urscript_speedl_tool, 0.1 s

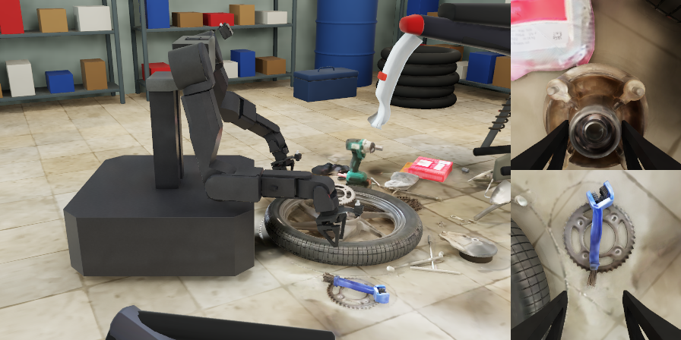R 252 736 1395, 29 95 -12, -41 1 -91, 54. L 147 843 2207, 29 94 -19, -56 0 -83, 51. Base. Camera 908, 0 34 94, 100 0 0

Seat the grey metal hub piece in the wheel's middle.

speedl(in_tool([0.000, 0.000, 0.000, 0.00, 0.00, 0.00]), a=5) # right
rq_move(116) # right
speedl(in_tool([0.002, 0.010, -0.040, -0.05, -0.27, -0.14]), a=5) # left
rq_move(228) # left
set_base([0.000, 0.000, 0.00])
